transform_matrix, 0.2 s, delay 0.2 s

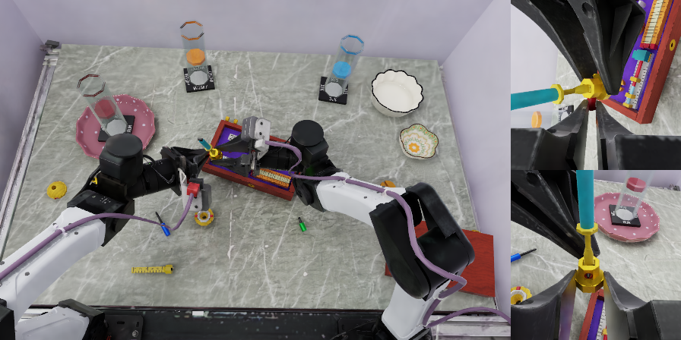R 347 59 152, 9 99 -4, 98 -9 16, 26. L 340 90 162, 44 -84 -33, -65 -5 -75, 8. Camera 11 12 851, 40 -4 -92, 1 -100 5
right matrix: -0.157 0.983 0.093 0.347 0.054 -0.085 0.995 0.059 0.986 0.161 -0.040 0.152; gripper: 0.026
left matrix: -0.613 -0.654 0.442 0.340 -0.547 -0.052 -0.836 0.090 0.570 -0.754 -0.326 0.162; gripper: 0.008

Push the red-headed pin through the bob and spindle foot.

right matrix: -0.145 0.975 0.170 0.370 0.066 -0.162 0.985 0.029 0.987 0.153 -0.041 0.153; gripper: 0.011
left matrix: -0.614 -0.653 0.443 0.339 -0.549 -0.049 -0.834 0.089 0.566 -0.756 -0.329 0.162; gripper: 0.022
